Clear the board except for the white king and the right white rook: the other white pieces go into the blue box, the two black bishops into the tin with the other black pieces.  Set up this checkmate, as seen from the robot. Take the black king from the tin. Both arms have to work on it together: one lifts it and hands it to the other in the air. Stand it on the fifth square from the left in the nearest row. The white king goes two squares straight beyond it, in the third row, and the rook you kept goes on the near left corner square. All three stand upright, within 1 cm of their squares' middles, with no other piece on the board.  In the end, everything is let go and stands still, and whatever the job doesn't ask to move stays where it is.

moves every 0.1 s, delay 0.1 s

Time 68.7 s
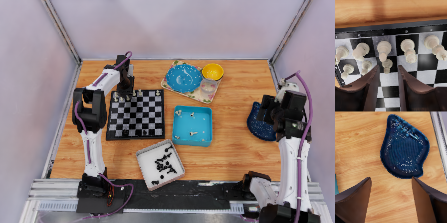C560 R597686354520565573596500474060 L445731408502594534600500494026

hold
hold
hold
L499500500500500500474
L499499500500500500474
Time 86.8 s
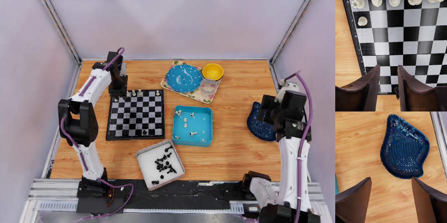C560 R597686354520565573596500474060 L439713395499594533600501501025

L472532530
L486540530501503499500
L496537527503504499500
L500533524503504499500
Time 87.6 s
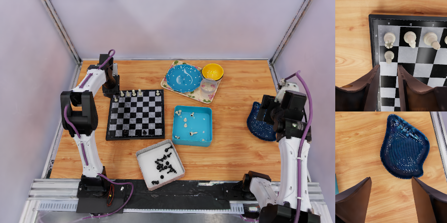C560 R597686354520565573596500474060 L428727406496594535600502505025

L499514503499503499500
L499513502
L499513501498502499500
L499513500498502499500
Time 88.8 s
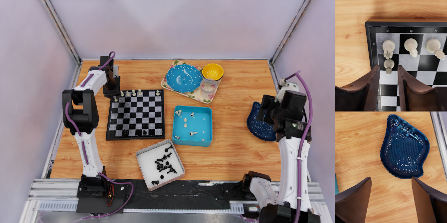C560 R597686354520565573596500474060 L428731407498594534600501503025

L500499499500500500474
L500499500500500500484
L500499500500499500493
L500499500500500500493
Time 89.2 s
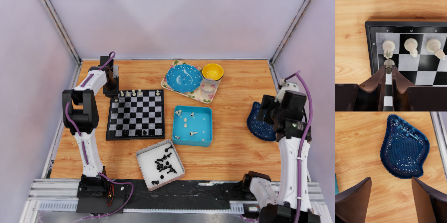C560 R597686354520565573596500474060 L428731407498594534600501503007

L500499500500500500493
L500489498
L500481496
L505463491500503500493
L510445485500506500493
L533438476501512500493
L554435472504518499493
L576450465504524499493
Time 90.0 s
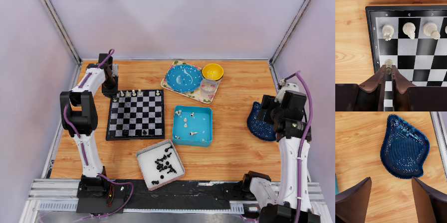C560 R597686354520565573596500474060 L432720402500595533600501497007

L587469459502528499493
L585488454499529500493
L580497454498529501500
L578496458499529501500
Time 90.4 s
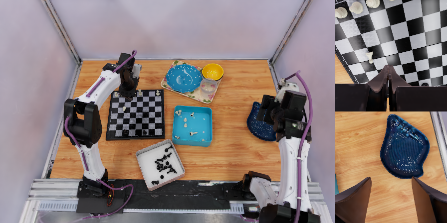C560 R597686354520565573596500474060 L457714392509594533596501471000

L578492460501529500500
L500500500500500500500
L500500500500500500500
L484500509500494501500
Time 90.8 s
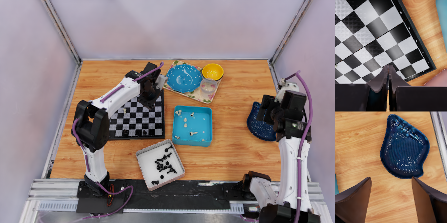C560 R597686354520565573596500474060 L473715383516594529588499453000

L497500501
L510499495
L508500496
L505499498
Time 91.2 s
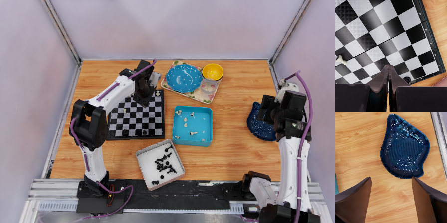C560 R597686354520565573596500474060 L471715385515594529589500455000

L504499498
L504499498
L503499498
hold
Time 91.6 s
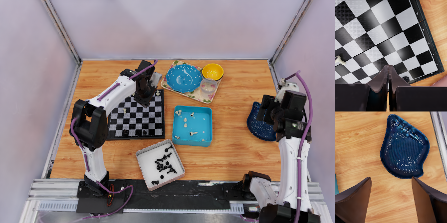C560 R597686354520565573596500474060 L472715384515594529588500453000

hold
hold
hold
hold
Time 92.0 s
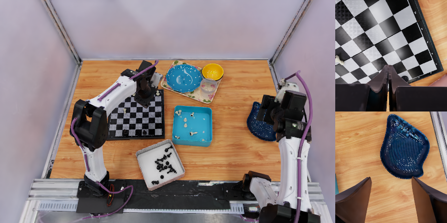C560 R597686354520565573596500474060 L472715383515595529588500453000

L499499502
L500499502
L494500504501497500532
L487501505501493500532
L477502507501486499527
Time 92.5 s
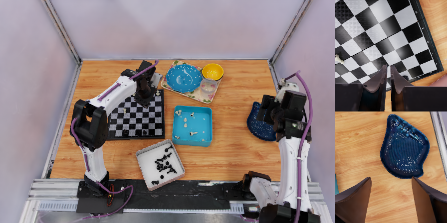C560 R597686354520565573596500474060 L472715383514595529589501454017

L469503508501479499500
L460505509501471500500
L457505508501467500500
L458505508502466500500
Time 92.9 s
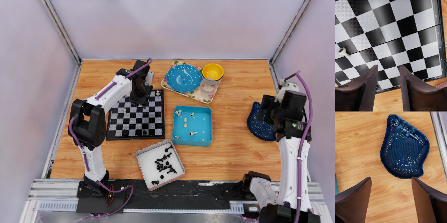C560 R597686354520565573596500474060 L463718386507595529597501475032

L459504509503465500500
L458508509504470500500
L457511509504475500500
L464522507504484500500
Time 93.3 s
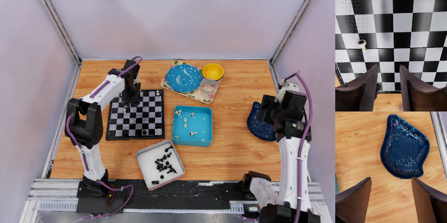C560 R597686354520565573596500474060 L453720388498595530600502502032

L471529507504491499500
L483530506504496499500
L491527506504498499500
L496521506504500499500
